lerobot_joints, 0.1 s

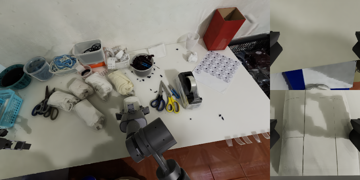R joints -42 96 53 -70 11 77 23, 621 -63 58, 57 17 -81, 27 -96 0, 78. L joints -126 -79 111 -111 -33 139 -39, 405 426 96, -2 1 -100, 3 -100 -1, 78. Camera 415 -149 651, 47 12 -87, 9 -99 -9
{"right_j1.pos": -42.3, "right_j2.pos": 95.7, "right_j3.pos": 52.9, "right_j4.pos": -69.8, "right_j5.pos": 10.9, "right_j6.pos": 77.4, "right_j7.pos": 22.9, "right_grip.pos": 100, "left_j1.pos": -125.6, "left_j2.pos": -78.5, "left_j3.pos": 110.7, "left_j4.pos": -111.0, "left_j5.pos": -33.0, "left_j6.pos": 139.2, "left_j7.pos": -38.6, "left_grip.pos": 100}

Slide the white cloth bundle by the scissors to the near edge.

{"right_j1.pos": -42.4, "right_j2.pos": 96.0, "right_j3.pos": 52.8, "right_j4.pos": -69.0, "right_j5.pos": 10.6, "right_j6.pos": 77.1, "right_j7.pos": 22.9, "right_grip.pos": 99, "left_j1.pos": -125.6, "left_j2.pos": -78.5, "left_j3.pos": 110.7, "left_j4.pos": -111.0, "left_j5.pos": -33.0, "left_j6.pos": 139.2, "left_j7.pos": -38.6, "left_grip.pos": 100}
